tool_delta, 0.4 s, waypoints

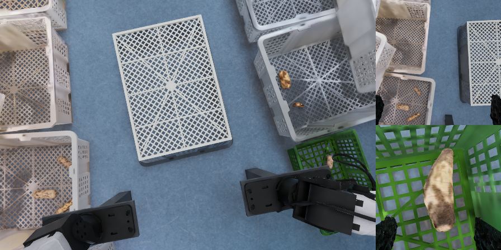R 514 784 -168, 43 89 -12, 7 -17 -98, 69. L -314 247 71, -10 89 45, 98 2 19, 94. Camera 862, 1 100 9, 100 -1 0

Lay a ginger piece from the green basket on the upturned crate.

R493506556497496509499
